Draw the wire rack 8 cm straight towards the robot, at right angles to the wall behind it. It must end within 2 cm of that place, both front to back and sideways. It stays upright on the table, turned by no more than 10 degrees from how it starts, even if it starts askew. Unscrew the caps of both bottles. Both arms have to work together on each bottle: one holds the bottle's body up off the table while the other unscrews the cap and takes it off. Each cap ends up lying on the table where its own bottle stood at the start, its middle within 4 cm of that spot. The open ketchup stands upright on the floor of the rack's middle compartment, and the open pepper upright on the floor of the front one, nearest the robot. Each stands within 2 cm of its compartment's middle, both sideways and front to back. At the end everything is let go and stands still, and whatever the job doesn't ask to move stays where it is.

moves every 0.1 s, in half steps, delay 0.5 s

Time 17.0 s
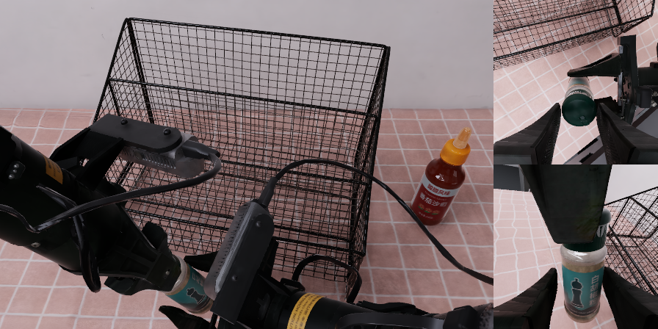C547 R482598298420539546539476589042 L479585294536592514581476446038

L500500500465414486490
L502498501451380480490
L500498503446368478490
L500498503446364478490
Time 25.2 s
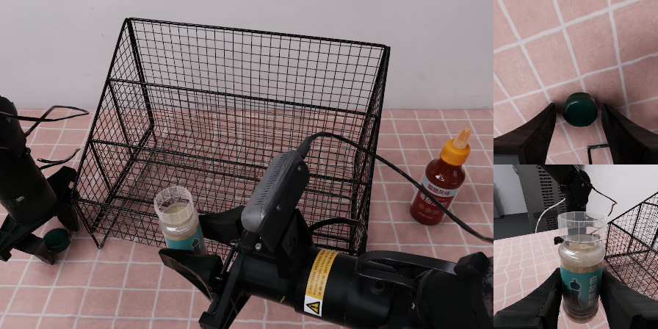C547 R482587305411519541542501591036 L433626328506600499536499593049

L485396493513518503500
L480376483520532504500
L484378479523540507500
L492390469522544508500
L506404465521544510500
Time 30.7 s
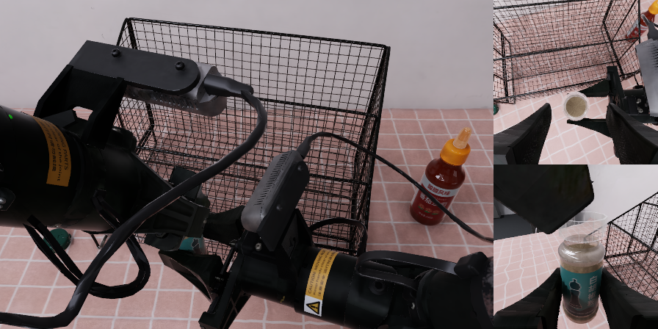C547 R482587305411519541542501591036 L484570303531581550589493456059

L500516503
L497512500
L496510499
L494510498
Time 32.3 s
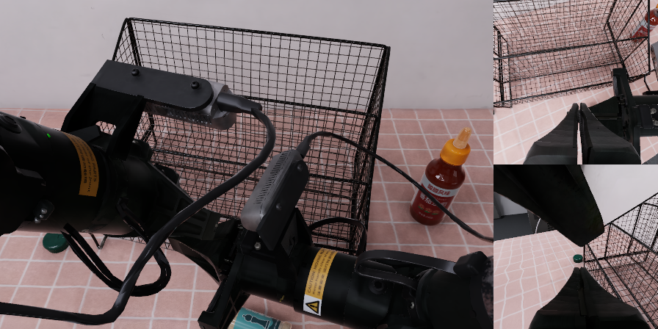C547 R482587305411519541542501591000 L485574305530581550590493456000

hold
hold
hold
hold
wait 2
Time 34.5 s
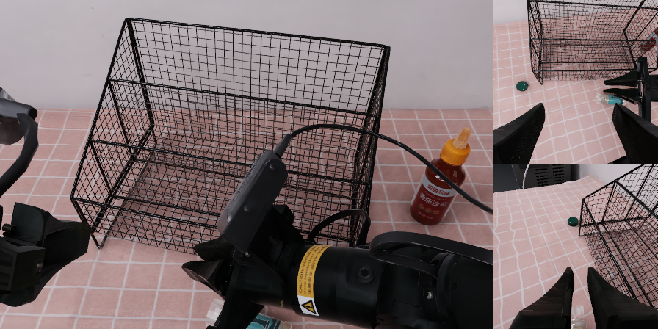C547 R487595302426554541544493590021 L460563291527574561595490470074

R520526486490506450517
R523530485489506448512
R524534484489506448511
R525536482489506448506
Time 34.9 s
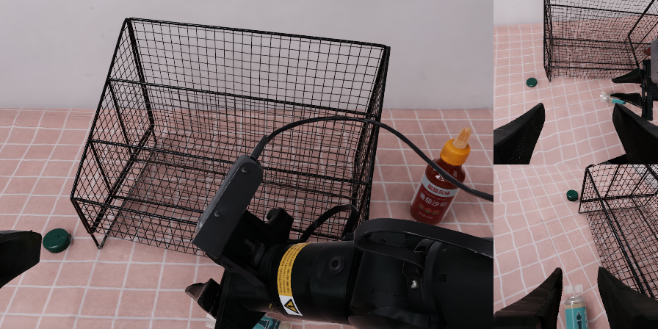C547 R489599300443573538543486589043 L455561288526573564596489473074

R525534479487506447500
R524532481487504450500
R519524484491502464500
R514522483492502469500
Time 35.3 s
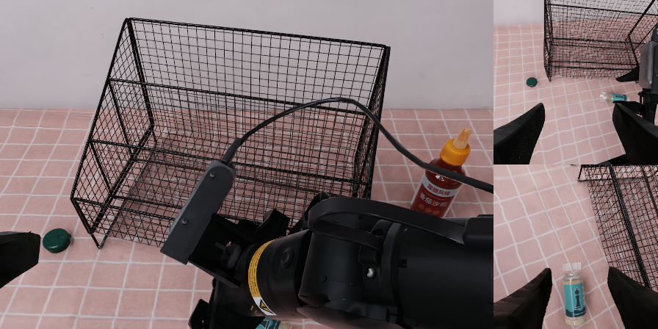C547 R493602298466587536542480589063 L455561287526572564596489473074

R511520483492500472500
R511520483492500469500
R511520483492500472500
R511520483491502474500
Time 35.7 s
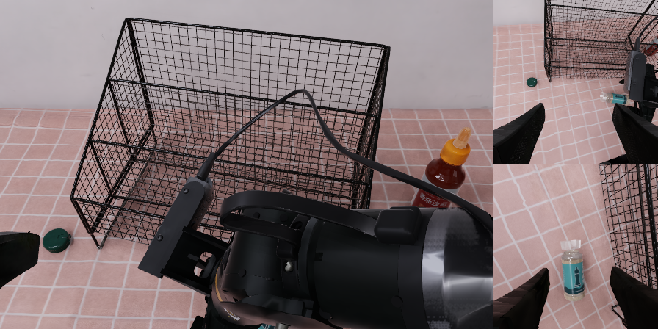C547 R497605296491594532539474589065 L455561287526572564596489473074

R511520483491502474500
R507516485493500481500
R503512487495498488500
R501510490495498493500
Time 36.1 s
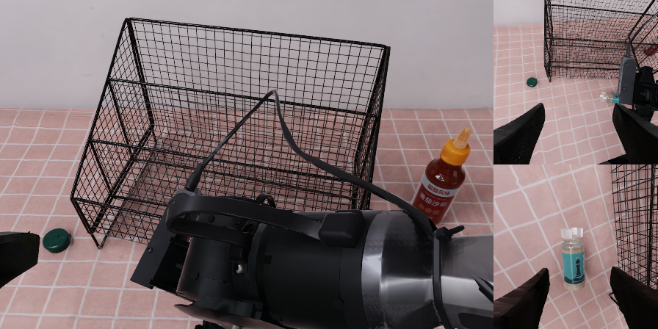C547 R499607295502596529536472589065 L455561287526572564596489473074

R496508492
R496510492
R498510493
R498508493
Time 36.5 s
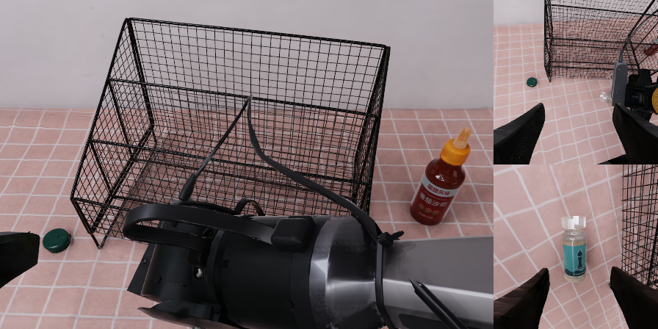C547 R501608293514595527534470589065 L455561287526572564596489473074

R500504494
hold
hold
hold
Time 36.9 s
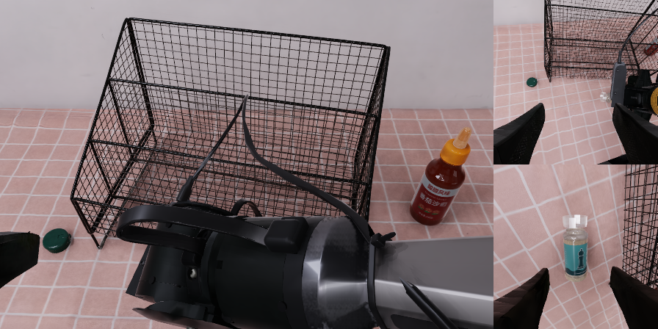C547 R500609293515595526534471590065 L455561287526572564596489473074

hold
R504524508
R508542512
R510552516
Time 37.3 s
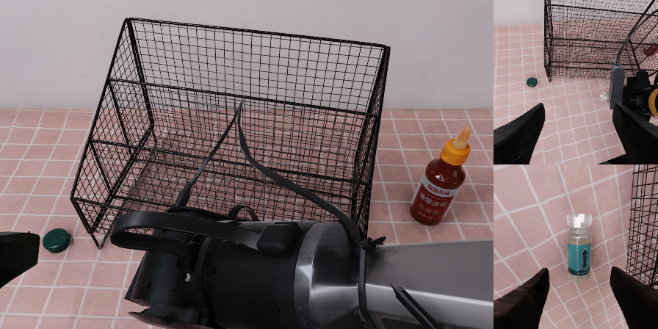C547 R500609292515596525533471590065 L455561287526572564596489473074

R510540516
R511534517504502501484
R510530516504502501484
R510530516504502501492
R510528516
R508526515
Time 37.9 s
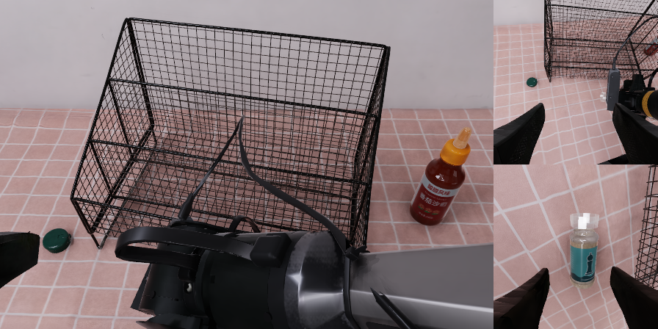C547 R501614292516596524532472591065 L455561287526572564596489473074

R508524515
R510524513
R510522513
R508518512
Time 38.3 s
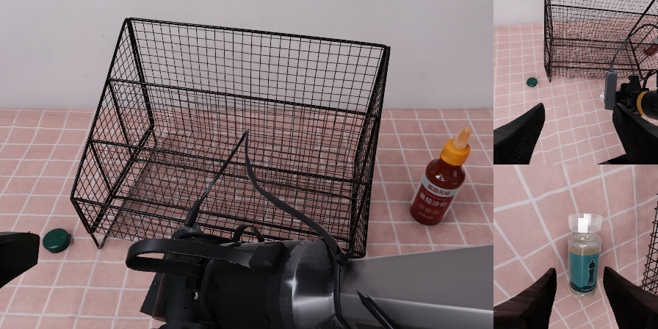C547 R502619294516596525532471590050 L455561287526572564596489473074

R507512511
R506508508
R506506508
R506506508
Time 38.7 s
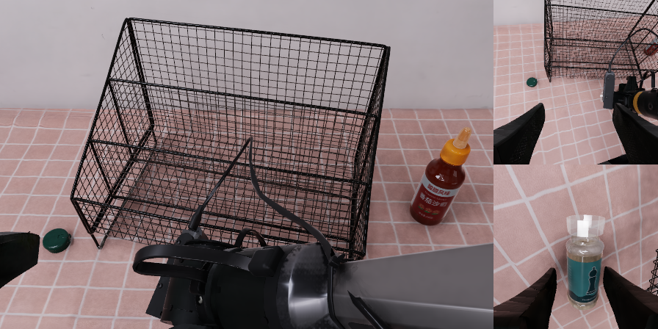C547 R503622295516596525532471590050 L455561287526572564596489473074

R505504507502502501460
R503502503502502501460
R502502501500500500464
R500500500500500500464
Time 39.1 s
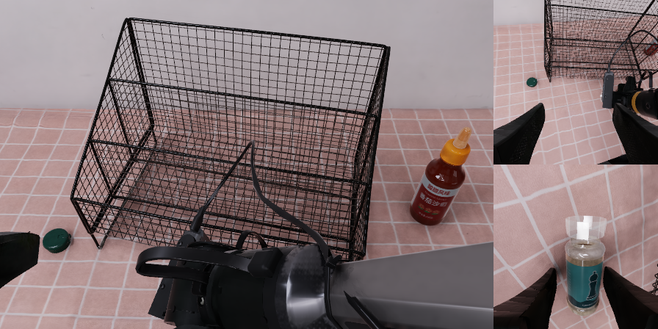C547 R503623295516595525532471590050 L455561287526572564596489473074

R500500500500500500464
hold
hold
hold
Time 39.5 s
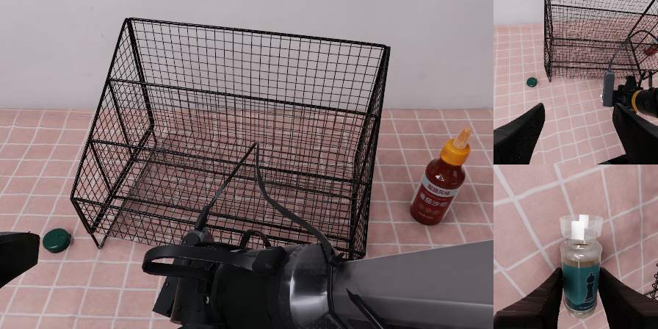C547 R503624296516595526533470590036 L455561287526572564596489473074

hold
R501486498 L524502518495508503500
R500472497 L550504534490514505500
R500462497 L563502546489520507500
R496448499502498510490 L573500554490520505496
R490436499503498518490 L574498555490522505500
R487434500503498524490 L571500555489520504500
R481444504504496532490 L548498536494514500500
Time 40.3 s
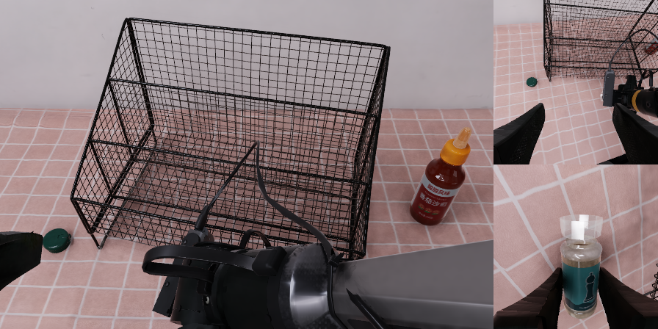C547 R503623296516595526533470590036 L457562289526575561595491471074

R471452510506494542490 L526498519498508499500
R463456513507494551490 L511496509
R457458514509494555490 L506494508
R454456511510494556490 L506494508
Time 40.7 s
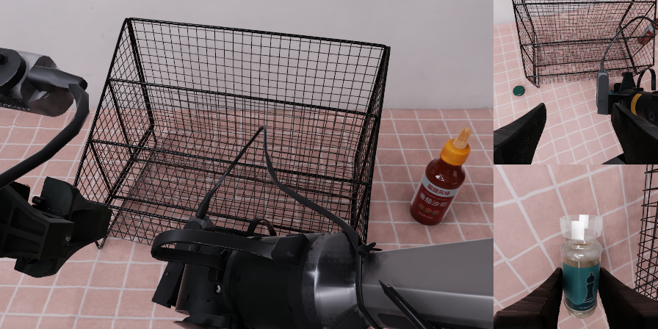C547 R503617296512595527534470589036 L467563296529579554592492462070

R451454511510492556490 L506494508
R451452511510492556490 L505496507
R451450511510494556490 L502496504
R450448513513496556490
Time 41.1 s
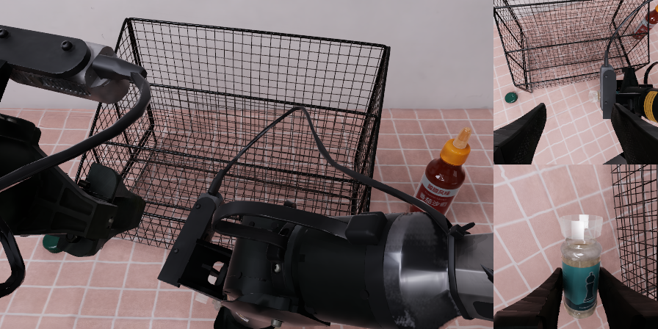C547 R500611298488594531539476589036 L471564299530581550590493457070

R450444516515498557490
R450440516518498557490
R452438517518500557490
R453434521520502556490
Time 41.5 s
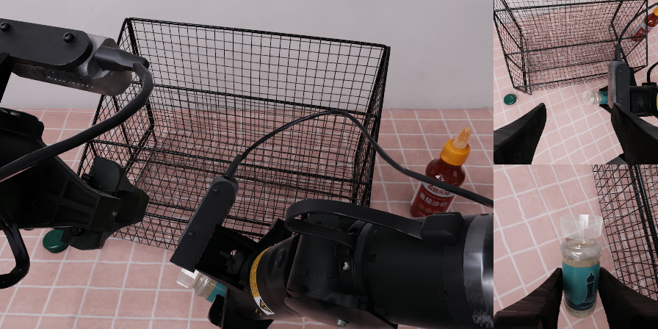C547 R495608300465587534541482589036 L472563300531581550590492457070

R455432522522504555490
R458436522522504555490
R462444520521506549490
R473456516516504537490
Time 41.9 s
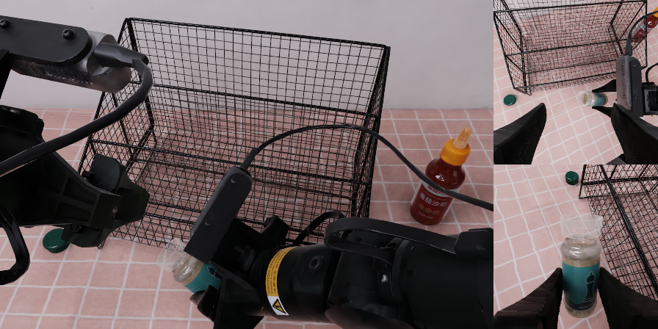C547 R488603301442572538544488589036 L472563300531581550590492457070

R476460513513504532490
R477464509512502529490
R478466508511502527490
R481468507511504525490
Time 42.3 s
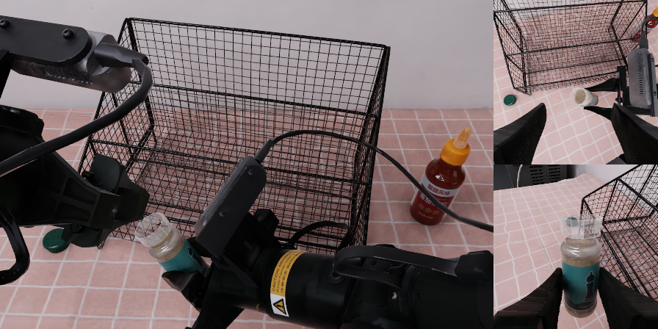C547 R481595304424546545548493588036 L472563300531581550590492457070

R483470504507504519490
R485472503507502519490
R485472503509502521490
R485472503509502521490
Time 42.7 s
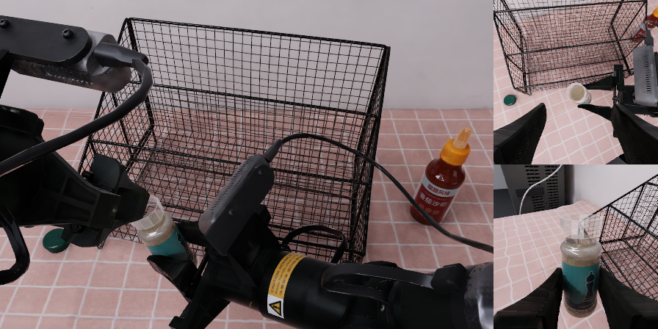C547 R478592306419534549550495587036 L472563300531581550590492457070

R487476500506502515490
R492480501504502511490
R494484500502502507490
R494486500502502507490
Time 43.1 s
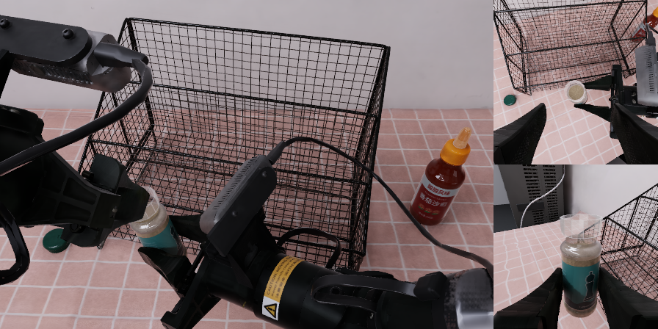C547 R476589307417523551551497586036 L472563300531581550590492457070

R494486500
R494486500
R496488502
R496490502
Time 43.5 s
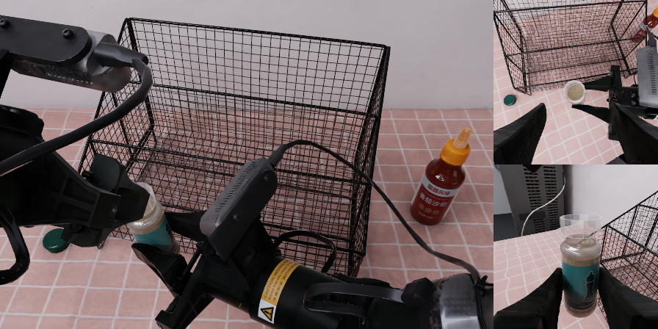C547 R475588307416518551552497586036 L472563300531581550590492457070

R496492502
R496494502
R497494500
R499494502
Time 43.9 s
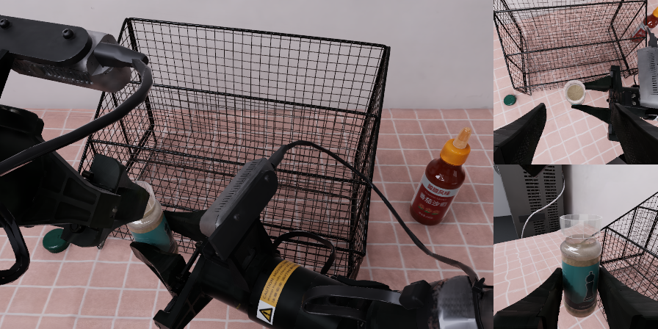C547 R475587307416517552552498585036 L472563300531581550590492457070

R499496502
hold
hold
hold
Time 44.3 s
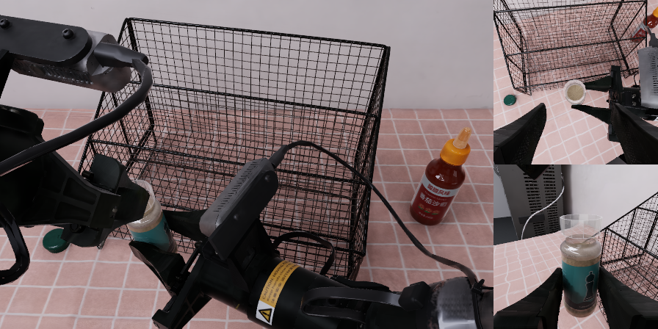C547 R475587307416516552552498585036 L472563300531581550590492457070

hold
L505520512
L510534522
L512542529499498502500
L510532522
L509526518500500500488
L507524516501500498488
L507526516503500500494
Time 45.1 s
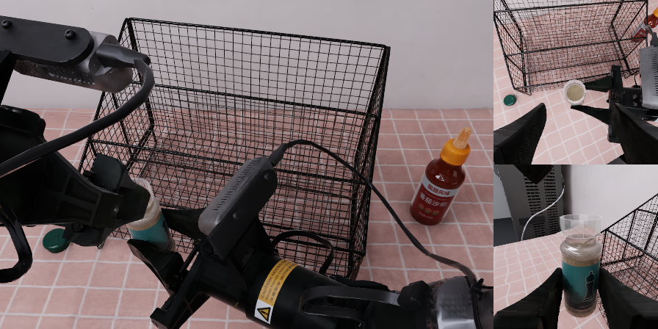C547 R475586307416516552553498585036 L472564301531581550590492457070

L507524514
L505520512
L504518511
L504518511
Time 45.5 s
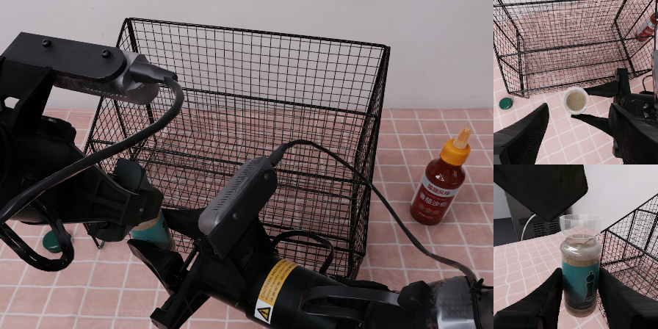C547 R475586307416516552553498585036 L474569304530581549590492458062

L504518511
L504514508
L502510504
L502506501
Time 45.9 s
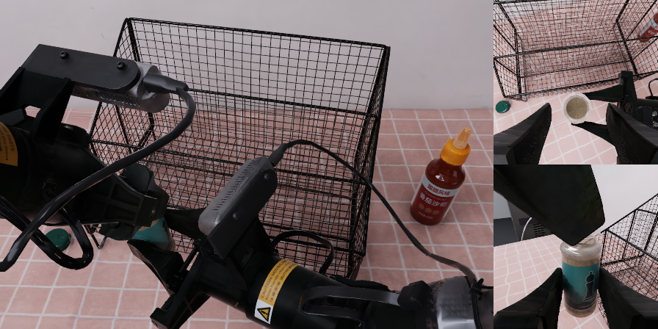C547 R475586307416516552553498585036 L475572306531581550590492458059

L500506500
L500506500500500500460
L500506500500500500460
L500504500500500500460
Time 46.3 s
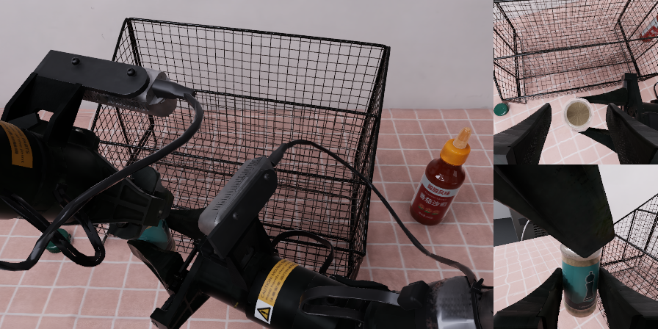C547 R475586307416516552553498585036 L475574308530581550590492458059

L500502500500500500466
L501502498500500500466
L500502500500500500466
hold
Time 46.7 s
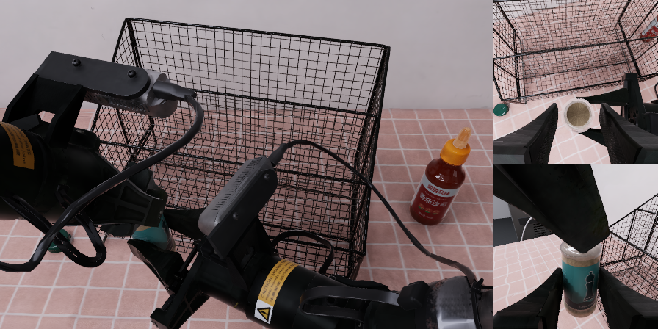C547 R475586307416516552553498585036 L475574308530581550590493458034

hold
hold
hold
R500498500500500500524
R500498500500500500524
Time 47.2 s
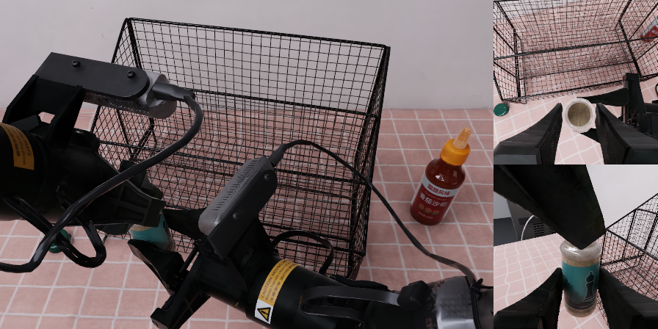C547 R475586307416516552553498585036 L475574308530581550590492458034

R500500500500500500520
L502496501
L502494501
L502494501
L502494501
R524496484 L502494501
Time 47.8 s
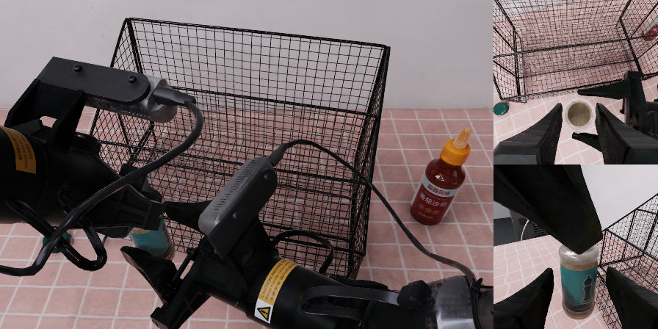C547 R475586307416516552553498585057 L475575308530582550590493458034

R550492469 L502494501
R549496470 L502494501
R561498484491506495500 L512482513502502501490
R572496495484512491500 L525470526500506503490
R581500503478514489500 L531468529502508504490
R579508515472518487500 L540478539502510507490
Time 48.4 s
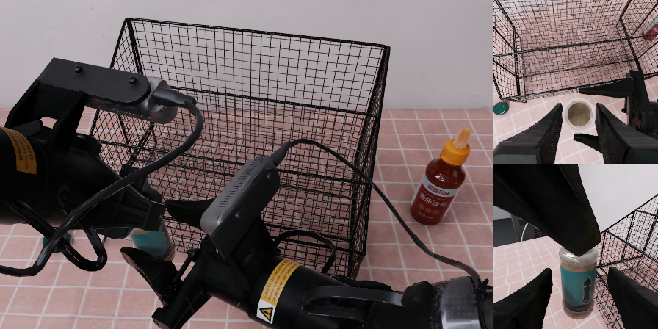C547 R476585306416515552553498585059 L475575308530582550590493458034

R577514523468522486500 L548490549501510508490
R569516524470522485500 L545496552501510511490
R575516526466524484500 L546506554501510511490
R579512530462528483500 L546514557502512513490
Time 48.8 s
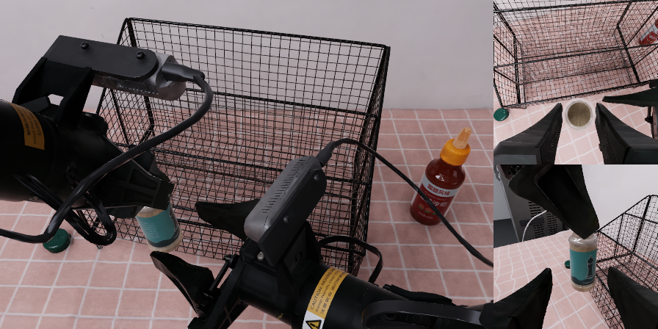C547 R487580304418518555556501583059 L478570312531580551590493457034

R560512522471520488500 L533514538501510508490
R559506523469522490500 L517510517500506506490
R568502528467526490500 L506504502
R581498532462530486505
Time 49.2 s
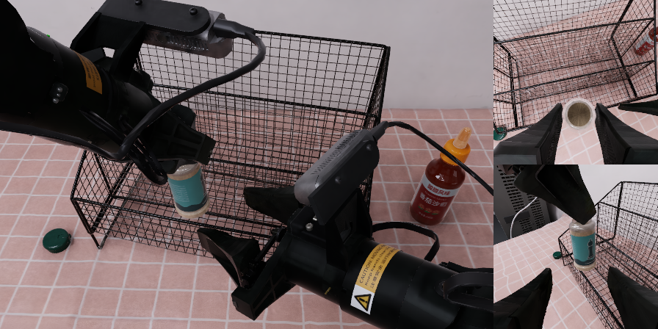C547 R497579307425528560564508577059 L485569320531581550588495453034

R588500532460532485505 L504500498
R561504520472522487500 L504500498
R563506519472524487500
R570504523471528488500
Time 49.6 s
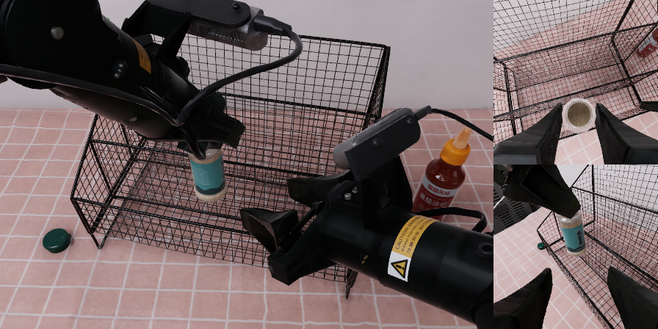C547 R508579312436544564575516564059 L489571326530582549586499450034

R560502519477524491500
R566504521476524488506
R572506527473528485506
R560508522476524488500
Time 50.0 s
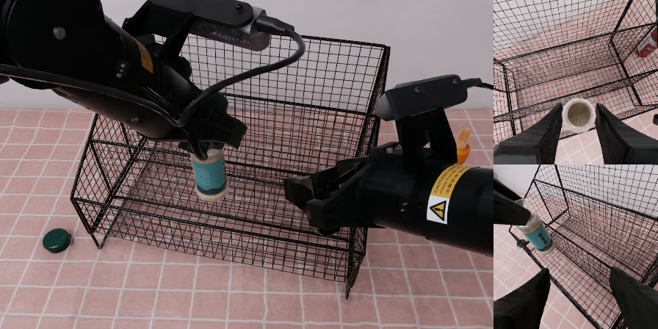C547 R518578317448557564584520550064 L490571326530582549586499449034

R564516523472526487500
R573522525469528484500
R561522520473524485500
R566522521472526487505
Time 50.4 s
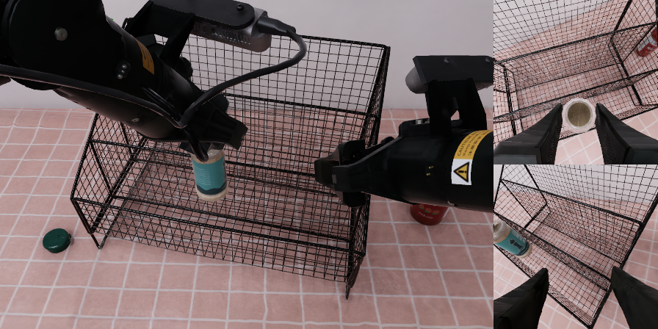C547 R528576321459566563591522535068 L490571326530582549586500449034

R575522526468530486505
R563520519473524488500
R567522520472526487500
R571524521469528487500
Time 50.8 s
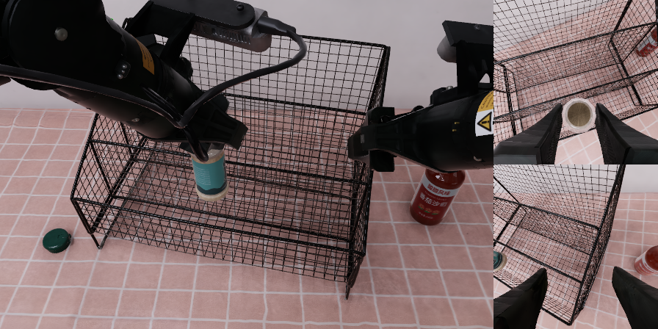C547 R537575326472575559596521519069 L490571326530582549586500449034

R561522518473524488500
R559522514473522488500
R554522514475520489500
R554522514475520489500
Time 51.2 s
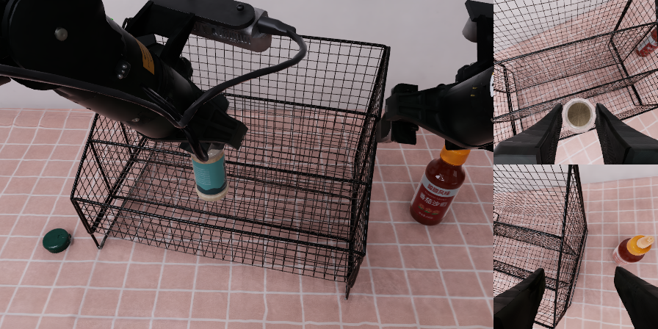C547 R547576330483583553598518503074 L490571326530582549586500449034

R549522510479518490500
R534520503484512491500
R530518502485510493500
R528516500485510493500
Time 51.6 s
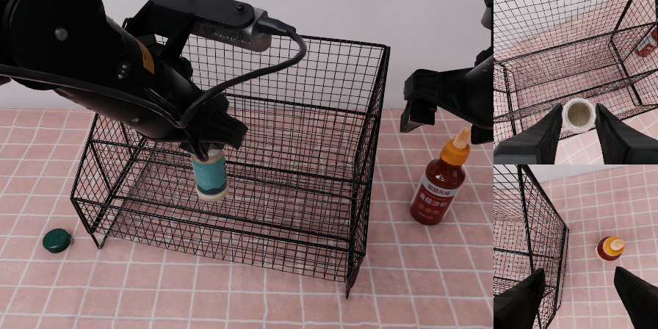C547 R555577335493589545598513489074 L490571326530582549586500449034

R530516502485510493500
R528518500484510494500
R528518500485510496500
R528518500487510494500
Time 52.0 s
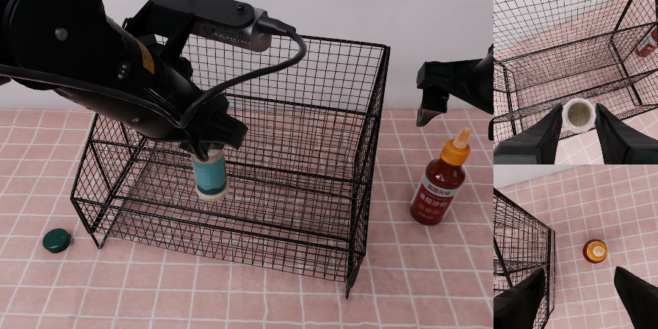C547 R561578337499592538598509481074 L490571326530582549586500449034

R525516498487510494500
R519516496488508495500
R516514493491504495500
R512514492493504496500
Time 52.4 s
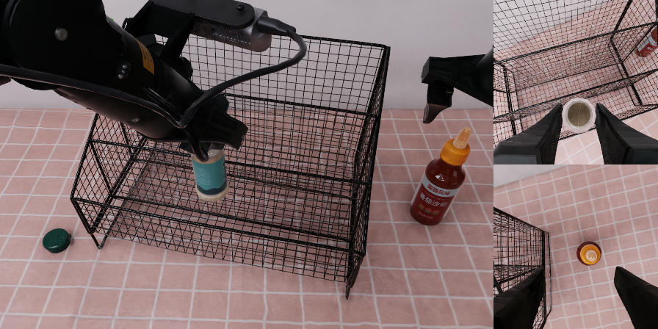C547 R564579339502594534597507476074 L490571326530582549586500449034

R512514492493502496500
R512514492493502496500
R512514492493502496500
R509512492493502496500
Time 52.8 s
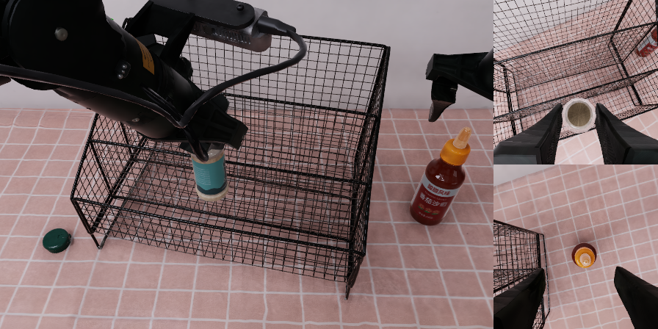C547 R565579340503595532596506473074 L490571326530582549586500449034

R505510494494502498500
R504506495
hold
hold
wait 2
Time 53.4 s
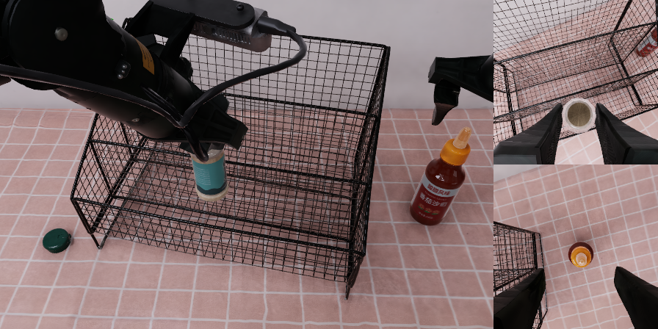C547 R567581339505595529596504472074 L490571326530582549586500449034

L503520497
L507542495
L507568495502502501490
L506580500
L504560501
L503552503
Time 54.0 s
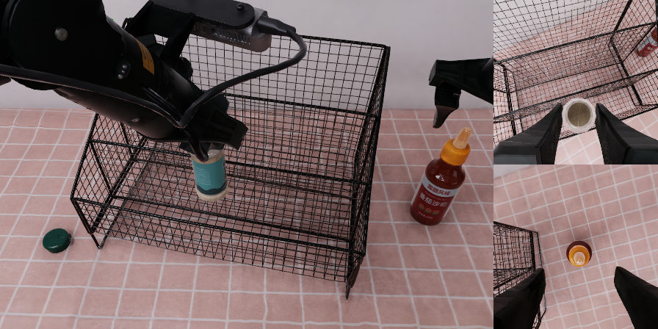C547 R567581339505596529596503472074 L490571326530582549586499449034

L503546503
L503546503
L502542501
L502534501
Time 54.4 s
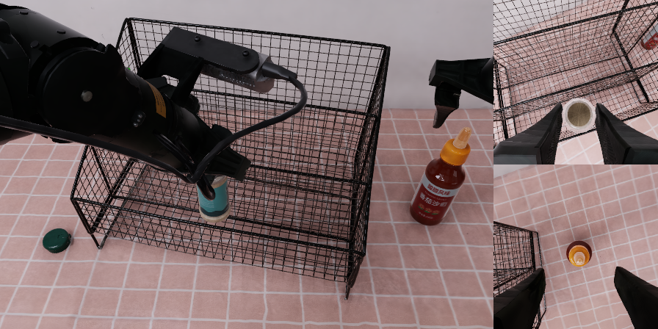C547 R567581339505596529596503472074 L490582325529583548586500448034

L502528501
L502524501
L502522501
L500522500
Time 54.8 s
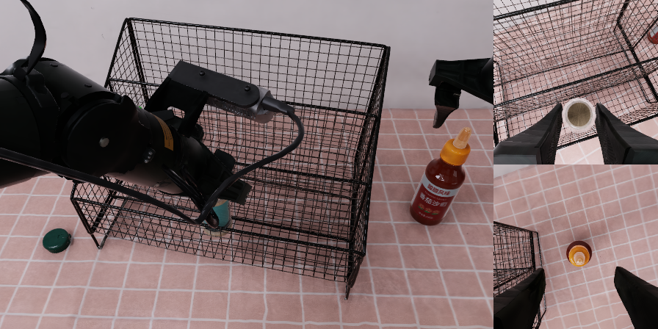C547 R567581339505596529596503472074 L491588325529582549586500449034

L500522500
L501520498
L500514500
L500508500
